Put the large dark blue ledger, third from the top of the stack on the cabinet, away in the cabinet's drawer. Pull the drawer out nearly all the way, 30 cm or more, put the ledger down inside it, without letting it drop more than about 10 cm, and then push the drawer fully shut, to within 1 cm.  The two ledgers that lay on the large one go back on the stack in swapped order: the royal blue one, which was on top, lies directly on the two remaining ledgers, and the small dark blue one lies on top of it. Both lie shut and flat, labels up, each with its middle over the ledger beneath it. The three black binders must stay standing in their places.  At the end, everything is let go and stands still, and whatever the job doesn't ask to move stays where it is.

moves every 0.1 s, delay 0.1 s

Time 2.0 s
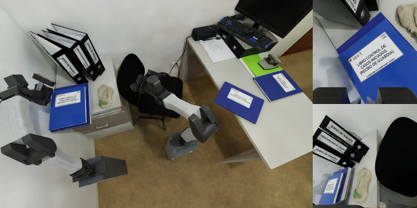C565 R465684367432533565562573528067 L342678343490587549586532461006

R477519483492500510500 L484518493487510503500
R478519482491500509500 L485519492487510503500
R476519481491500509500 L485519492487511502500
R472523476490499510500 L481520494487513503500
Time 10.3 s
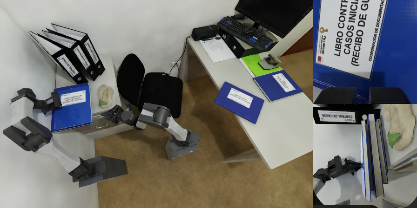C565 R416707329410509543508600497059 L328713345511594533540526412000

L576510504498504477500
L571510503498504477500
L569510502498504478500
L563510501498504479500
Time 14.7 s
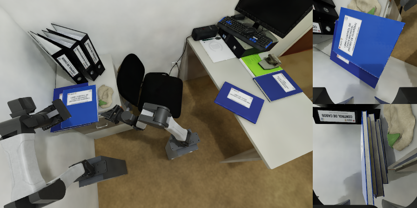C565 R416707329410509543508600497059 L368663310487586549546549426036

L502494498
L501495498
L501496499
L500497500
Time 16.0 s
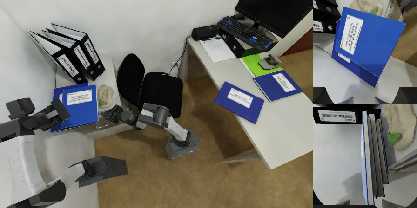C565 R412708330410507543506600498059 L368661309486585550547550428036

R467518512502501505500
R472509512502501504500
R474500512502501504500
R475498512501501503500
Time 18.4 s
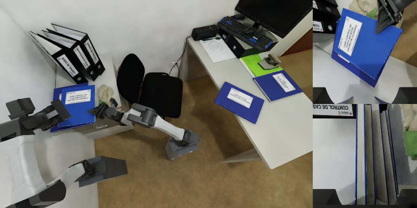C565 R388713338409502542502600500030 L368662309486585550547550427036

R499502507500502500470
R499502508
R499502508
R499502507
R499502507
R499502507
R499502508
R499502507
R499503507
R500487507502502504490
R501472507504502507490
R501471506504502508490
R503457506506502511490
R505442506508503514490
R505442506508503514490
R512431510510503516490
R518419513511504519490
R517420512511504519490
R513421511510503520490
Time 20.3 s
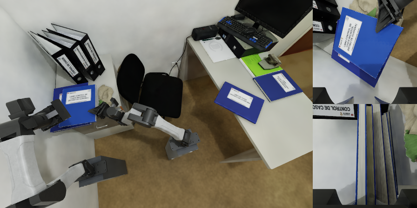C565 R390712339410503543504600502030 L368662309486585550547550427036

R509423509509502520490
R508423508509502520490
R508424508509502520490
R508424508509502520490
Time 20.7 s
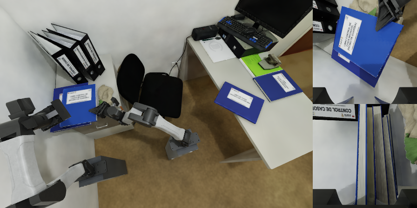C565 R391711339410503543504600502030 L368662309486585550547550427036

R507425507508502521490
R505427505507502521490
R514422509507502522490
R513424508507502522490
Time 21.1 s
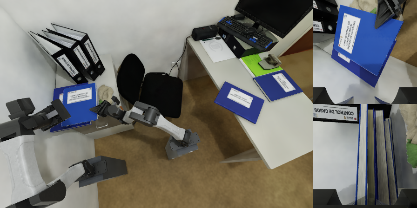C565 R393709340410504543506600504030 L368662309486585550547550427036

R511426508507502523490
R515421512508503525490
R512422508508502526490
R510423506508502526490
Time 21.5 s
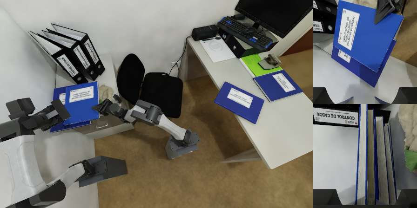C565 R397708343411506545509600504030 L368662309486585550547550427036

R505424504508501527490
R503424501507501527490
R502424500508501527490
R502424500508501527490
R502424500508501527490
R502425500508500527490
R502426500508500527490
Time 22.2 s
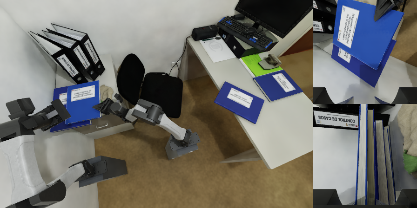C565 R398707344411505546509600505030 L368662309486585550547550427036

R505426502508500527490
R517424508507501526490
R517427506507501526490
R527426510507501526490
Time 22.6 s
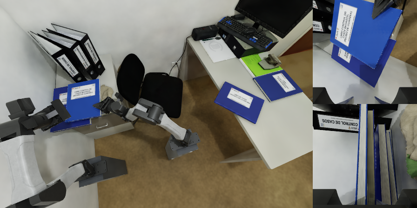C565 R400704347412505548508600505030 L368662309486585550547550427036

R531427512508501526490
R538430513508500525490
R528433506508499526490
R527432506509498527490
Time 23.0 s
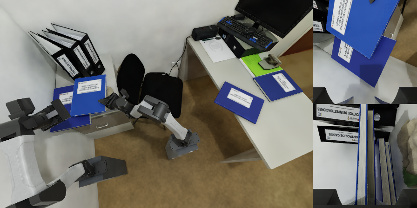C565 R409702354416506553510599504030 L368662309486585550547550427036

R528428505510497528490
R522429496510495528490
R512428489511494528490
R503428485511493529490
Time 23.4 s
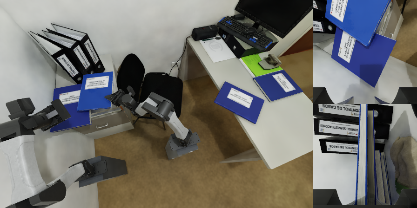C565 R418701361419508558512599503030 L368662309486585550547550427036

R500430482511492529490
R512429489511493528490
R525427496511495528490
R523429496512495527490
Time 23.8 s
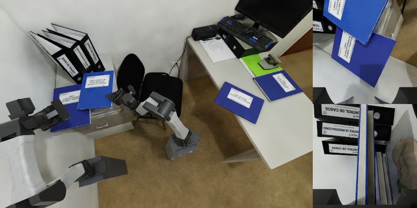C565 R420700360417508556511599502030 L368662309486585550547550427036

R529426508513499528490
R520428508513500528490
R516430503513499527490
R521431505514500527490
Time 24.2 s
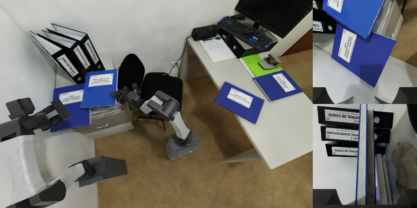C565 R427697364419507558509600501030 L368662309486585550547550427036

R528432507514501526490
R537433511514502525490
R530435510514502524490
R531435513515504524490
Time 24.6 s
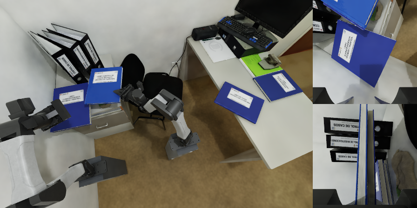C565 R435694368421506561508600500030 L368662309486585550547550427036

R532436515516506524490
R537437515516506523490
R528439509516504523490
R529441511517506522490 L512507505500501500500
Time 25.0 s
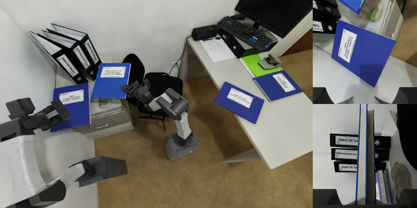C565 R446692375427506568508600500030 L368662309486585550547550427036

R530442512518508522490 L525514511500503500500
R534443513518509521490 L535521515500503500500
R528442510519507521490 L526519509
R531440515520510521490 L522517507502498501500
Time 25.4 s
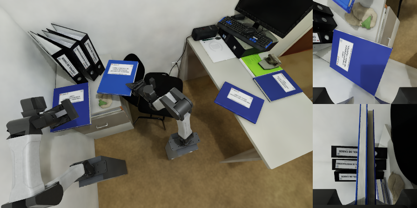C565 R454693380433507574509600498030 L379667314491587549540548422036

R534438518522512521490 L522516509504498502500
R538437520523513521490 L530519512504499502500
R531436515523511520490 L523515509503499501500
R532435516524512520490 L521515511503497501500
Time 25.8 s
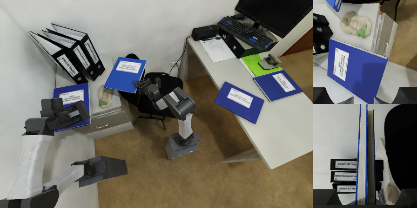C565 R465695386443509582510599496030 L389672317492586550536550421036

R533434516526512520490 L522517512503497501500
R536433518526512519490 L530523514502499501500
R528433513527509519490 L524521511
R530432514527511519490 L522521512501498501500
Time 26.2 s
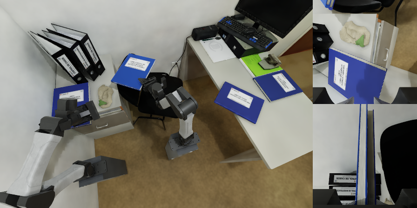C565 R475696393454510588511599494030 L398677320493585552533551421036

R520430508528507519490 L512514508502497501500
R524430510529509518490 L518518510502498501500
R529429513529510517490 L524522511501499501500
R522429508529507518490 L519519509
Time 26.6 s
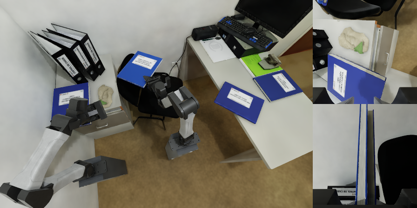C565 R482696398463511592513599494030 L404680324493584554532553422036

R516429504529505518490 L510515505
R510429500529504518490 L501508501501497500500
R517429505530506517490 L508515504
R526429511530508516490 L517525507500499501500
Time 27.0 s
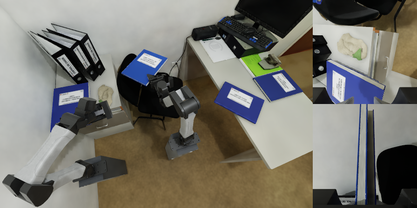C565 R487696401471511595513599493030 L408682326493583555532554422036

R523429509530507516490 L515525505
R518429506530506516490 L508519502
R521429510531508516490 L509517504501498500500
R514429506531505516490 L508514504
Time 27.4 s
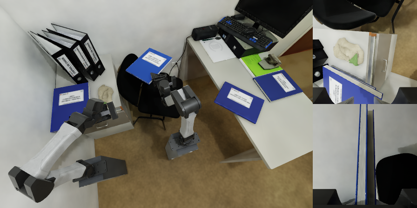C565 R494696405479510597514599492030 L413687327494584554530554421036

R521429511531507515490 L512526505
R515429509531506515490 L508524502
R523430515532509514490 L509530503500497502500
R518429512532507514490 L505521502501497501500
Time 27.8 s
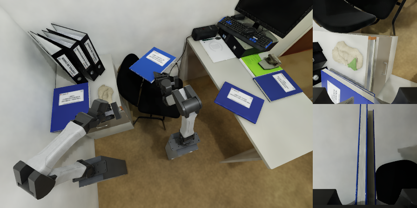C565 R500697407485510598514599492030 L417693329493584554530554421036

R524429518532510514490 L509527504501497501500
R517429515532508514490 L505520502501497501500
R511429512532505514490 L504516501
R517430517533507513490 L502525500500496501500
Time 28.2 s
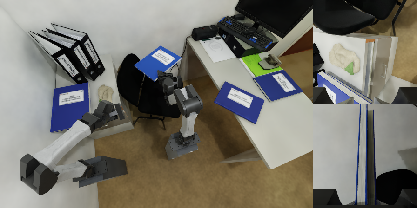C565 R507696410494510599514599491030 L420699330492583555530554421036

R524432522533510512490 L503536501500495501500
R532433527533513511490 L504550500499495501500
R527435523532511511490 L502539498499496501500
R519438516531508511490 L501521499501496500500
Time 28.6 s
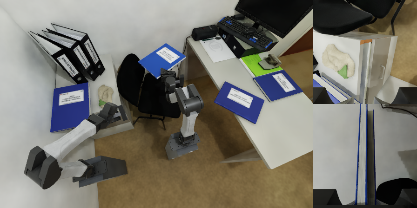C565 R514694415502507600514599492030 L421711330489585552531552421036

R521442514531509510490 L502519503504495500500
R525445516531509509490 L503531504504495500500
R531446519531510508490 L502547500501494501500
R526444516531508508490 L499541497499495501500
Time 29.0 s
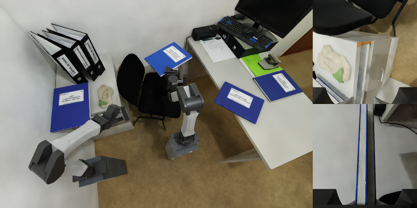C565 R522695418511508599515598491030 L422718332488584554533554423036

R532442515532510508490 L500538499501494501500
R535441514533511508490 L502536503504494500500
R538442515534511507490 L503543503504493500500
R530442512534509507490 L500537499502494500500
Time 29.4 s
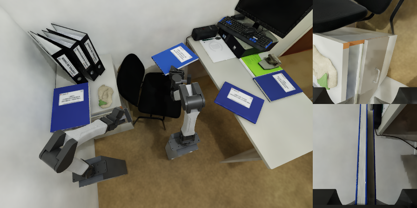C565 R533697421522508597515598488030 L423730332484584552536554424036

R533442510534509506490 L497535498502494501500
R536441509535509505490 L495534501504494502500
R540439509536509505490 L493541501504494503500
R530437508537507504490 L493534497503496503500
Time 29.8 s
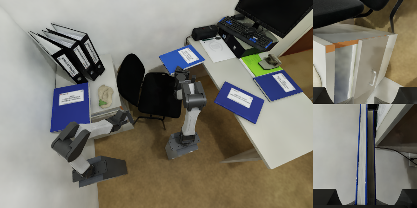C565 R545700422532510594515598485030 L422742333480583552538555426036

R532436508538507503490 L489532496503496504500
R532435509539508502490 L487531499506496504500
R539434510539509501490 L484537500506495506500
R535434510540507501490 L486528497504496505500
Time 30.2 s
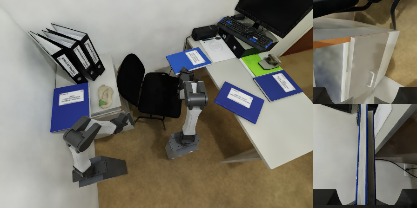C565 R553702422539511591514597482030 L420753332475581553537558428036

R536433508539507501490 L490514497503497503500
R538431504539507501490 L495500502505498501500
R539428501540508501490 L496497503504498500500
R541426501540509502490 L495498499
